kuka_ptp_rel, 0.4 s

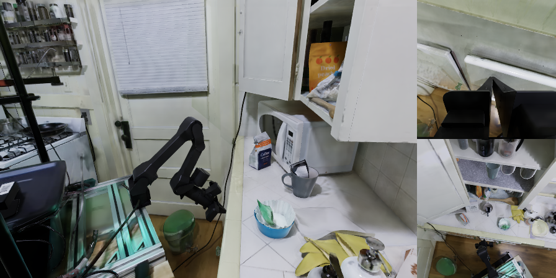R joints -6 143 21 82 20 7, 318 -90 -109, 68 -41 -61, -43 -90 13, 0. Camera -73 -691 510, 45 82 -36, 87 -50 -4

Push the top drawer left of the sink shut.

PTP_REL {A1 -0.24, A2 0.27, A3 0.37, A4 0.31, A5 -0.02, A6 -0.47}
